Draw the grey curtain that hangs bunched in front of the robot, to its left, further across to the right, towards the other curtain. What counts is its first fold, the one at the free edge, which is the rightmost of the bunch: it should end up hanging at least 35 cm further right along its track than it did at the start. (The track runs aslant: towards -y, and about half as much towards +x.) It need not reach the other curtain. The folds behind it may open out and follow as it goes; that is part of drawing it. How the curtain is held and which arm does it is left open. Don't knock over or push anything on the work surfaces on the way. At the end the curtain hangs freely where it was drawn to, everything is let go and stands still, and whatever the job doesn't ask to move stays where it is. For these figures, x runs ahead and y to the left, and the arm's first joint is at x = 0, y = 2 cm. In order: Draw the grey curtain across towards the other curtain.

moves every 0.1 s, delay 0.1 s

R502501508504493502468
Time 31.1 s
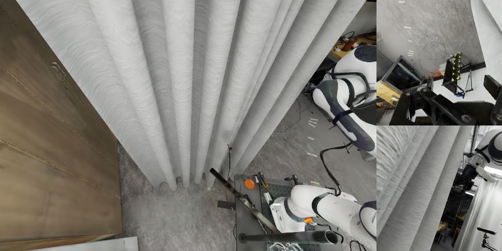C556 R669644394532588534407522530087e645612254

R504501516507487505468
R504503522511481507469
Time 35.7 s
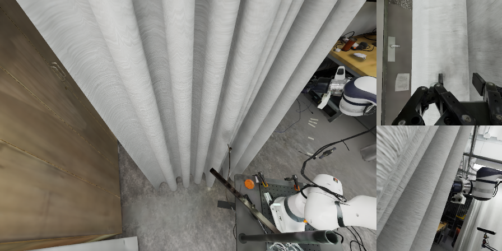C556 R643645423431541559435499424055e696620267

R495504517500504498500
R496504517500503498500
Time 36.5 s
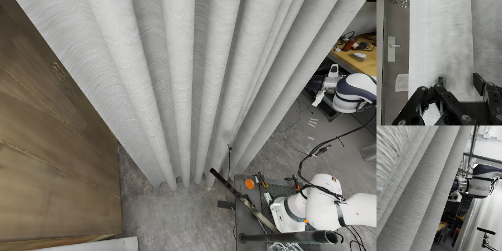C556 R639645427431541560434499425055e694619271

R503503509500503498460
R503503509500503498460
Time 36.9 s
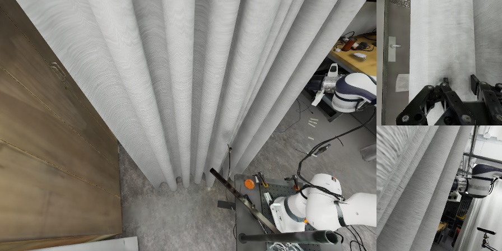C556 R639646428432541560433499425025e694618272

R502503506500502498474
R498503503500500499486
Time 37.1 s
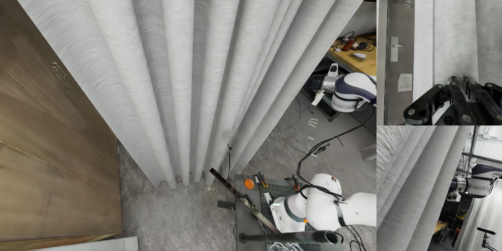C556 R641646430434542562432500427006e693618272

R496502499499499499494
R496502497499499500495
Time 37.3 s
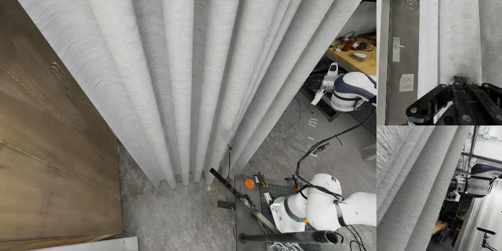C556 R640646430434542562432500427005e692618273

R497502497499499500495
R497502496499499500495
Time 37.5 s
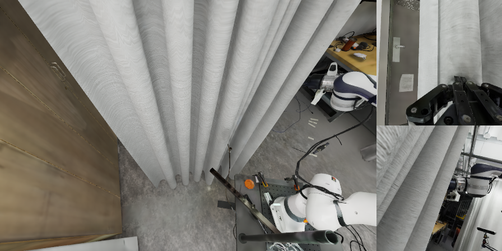C556 R640646430434542562432500427004e692617273

R498502496
R498502496
R498502497
R499502497
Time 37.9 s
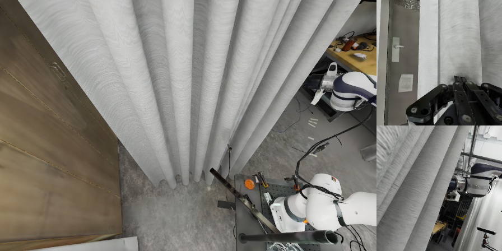C556 R640646430433542562432500427004e692617273

R500502498
R501502498
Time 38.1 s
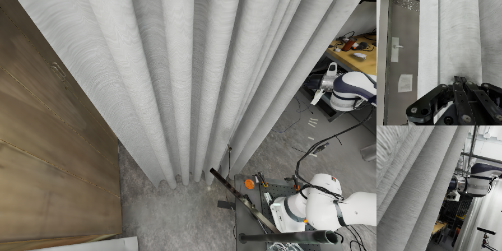C556 R639646430433542561432500426004e692617273

R501502498
R502502498
R502502498
R502502498
R502502498
R501502498
R501502499
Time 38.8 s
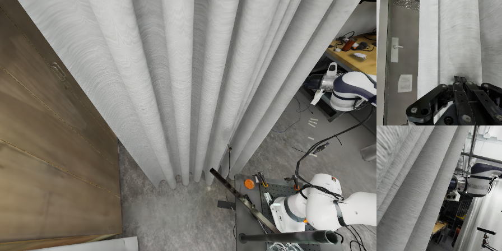C556 R639646430433542561432500426004e692617273

R501502499
R501502499
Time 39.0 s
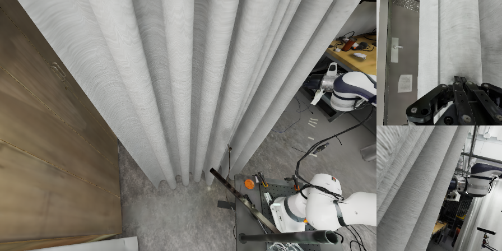C556 R639646429433542561432499426004e692617273

R501502499
R501502499
R515502504500501500495
R530502508500503500496
R544502512501505500496
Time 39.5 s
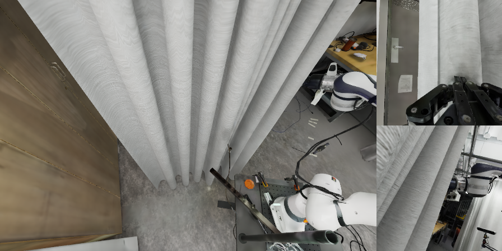C556 R640646429433542561432499427004e692617273

R546502513501505499495
R551502515501505499495
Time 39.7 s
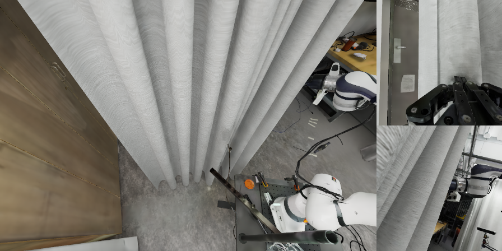C556 R646646431435542563430498429004e692618272

R552502516501505498495
R555502518501505498495
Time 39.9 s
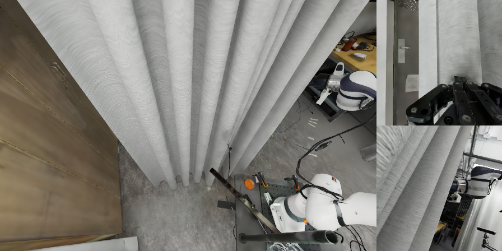C556 R652646432436542565428497430005e693618272

R548502517501504497495
R548502518501504497495
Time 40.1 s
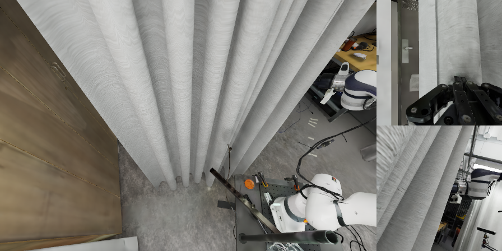C556 R659646433437541566427497432005e694618272

R549502521501505496495
R552501524502506496495
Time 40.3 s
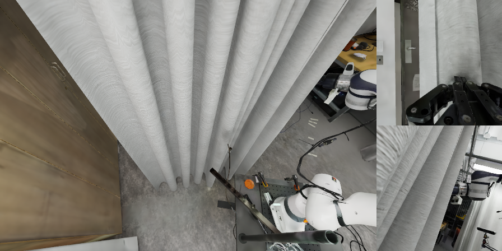C556 R665646434438541567426496433005e695619273

R545501523502505496495
R547501524501505496495
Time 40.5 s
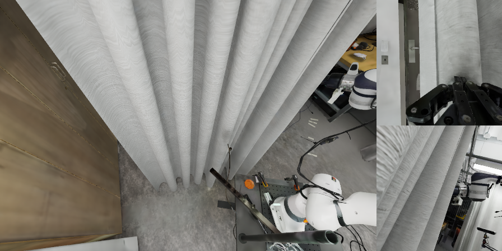C556 R671646435440540569424496435005e696619274

R549501524501506495495
R554501525501506495495
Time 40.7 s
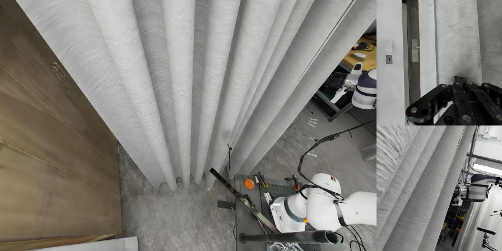C556 R676646437441540570423496437005e696620275

R547501523501506495495
R548501522500506495495
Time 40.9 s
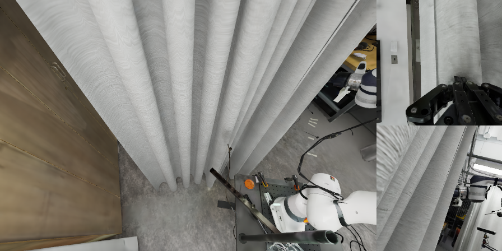C556 R683646439443540571421496439005e697620277

R549501522500506495495
R554501523500506495495
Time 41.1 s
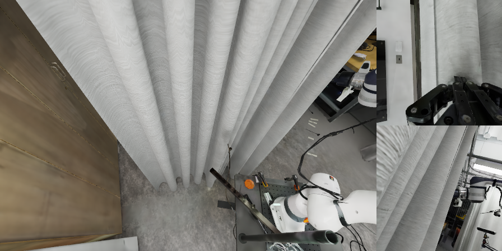C556 R689646441444540573420496441005e697620278

R547501521500505495495
R548501521500506495495
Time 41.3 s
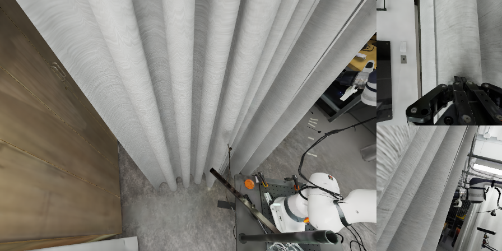C556 R695646443446540574418496443005e698621280

R549501521500506495495
R553501521500507495495
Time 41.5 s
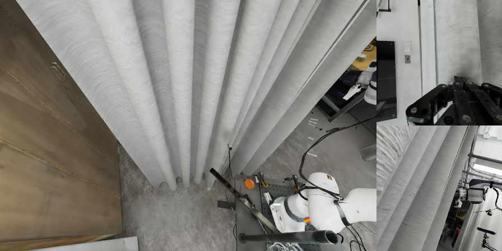C556 R701646445448540575417497444005e699622282

R547501519500506495495
R548501519500506496495
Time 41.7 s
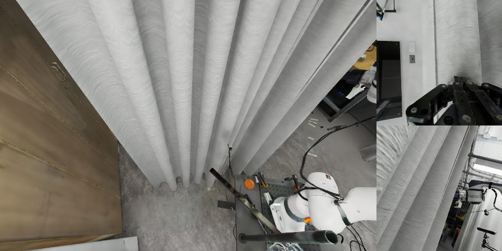C556 R708646447450540577415497447005e700623284

R549501519499506496495
R552501520499506497495
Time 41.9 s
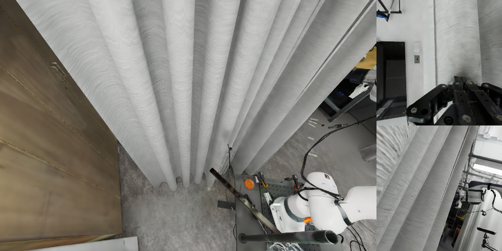C556 R713646448453541578414498449005e701623287

R546501518500505497495
R542501517501504498495
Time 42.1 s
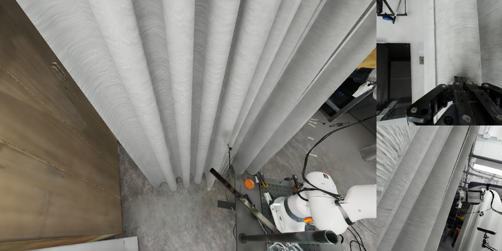C556 R720646450456542579412498452005e702624289

R536501516501503498495
R533500515
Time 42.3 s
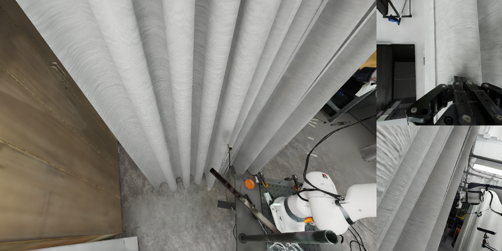C556 R724646451458543580411498454005e703625290

R530500515501502499495
R526500514
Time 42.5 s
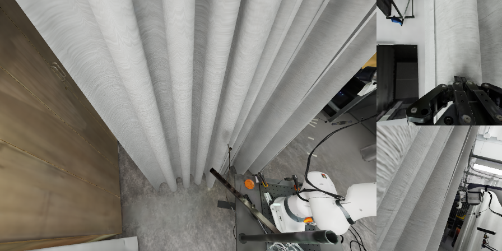C556 R728646452459543580411499455005e704627292

R523500514
R521500513
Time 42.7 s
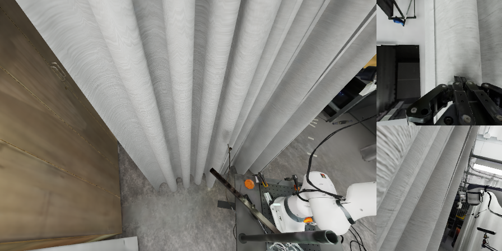C556 R730646452459543580410499456005e705627293

R520500512502501499495
R519500512
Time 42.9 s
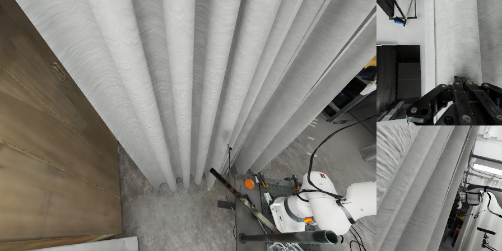C556 R732646453460543581410499456005e705628294

R519500512
R518500512
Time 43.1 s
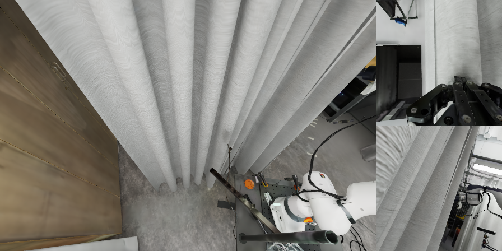C556 R733646453460543581410499456005e706629294

R515500511
R513500510
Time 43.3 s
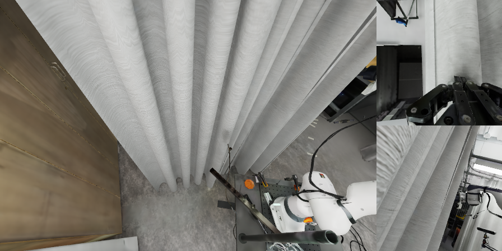C556 R734646453460543581410499456005e706629295

R511500510
R511500510
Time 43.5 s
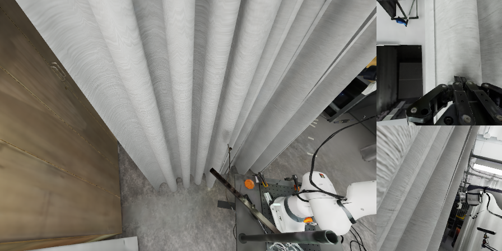C556 R734646453460543581410499456005e707630295

R511500510
R509500509
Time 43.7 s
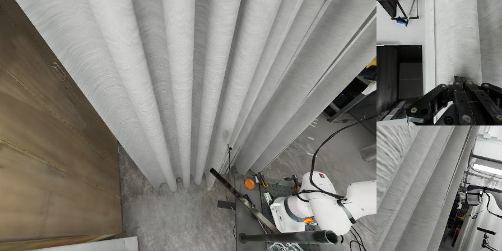C556 R735646454460543581410499457005e707630296

R506500506
R504501504
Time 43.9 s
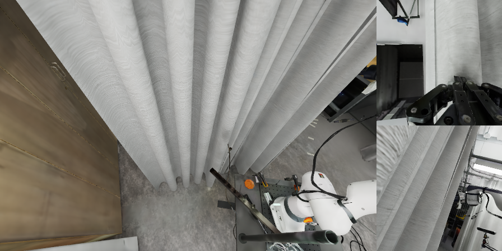C556 R736646455460543581410499456005e708631297

R504501502
R504501502
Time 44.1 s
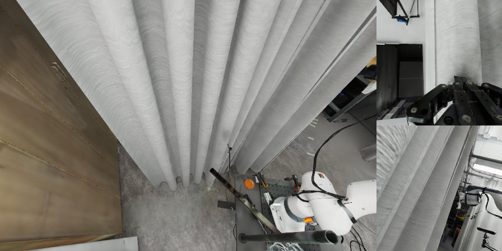C556 R736646455460542581410499456005e708631297

R504501502
R504501502
R504501502
R503501502
R503501502
R503501502
R503501502
R503501502
R503501501500501499540
R503501501500501499540
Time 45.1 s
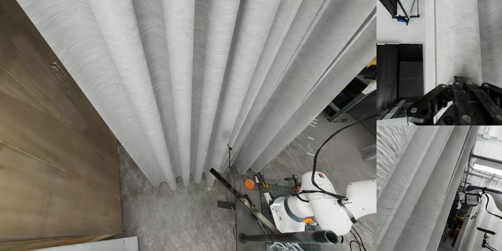C556 R736646455460542581410499456005e708631297

R504500501500501499540
R501494501502501500540
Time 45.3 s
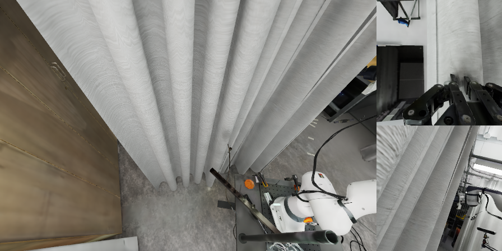C556 R738649455461544581410499457027e708632297

R502485492503500501540
R506480483503500500540
